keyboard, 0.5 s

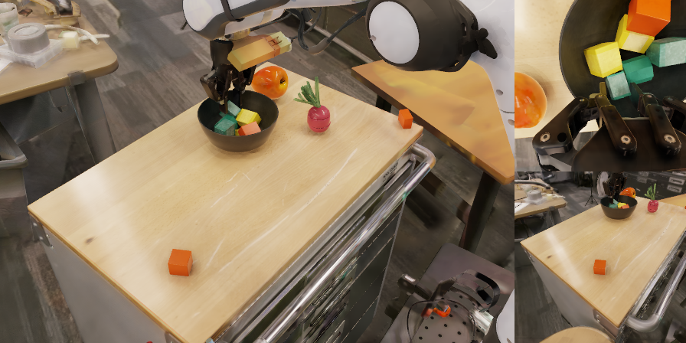R -59 630 935, 0 100 0, -71 0 -70, 37. Camera 686, 0 66 75, 100 0 0

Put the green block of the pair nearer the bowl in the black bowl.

> a1 r17 s1
